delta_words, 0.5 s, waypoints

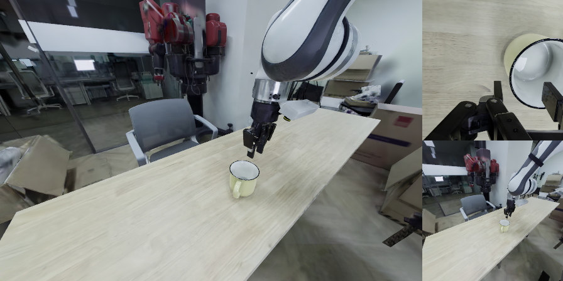R 140 257 361, -7 100 -6, -77 -9 -63, 45. Camera 393, -1 50 86, 100 1 0

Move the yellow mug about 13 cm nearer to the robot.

R left 3 down 71 away 1 open 1
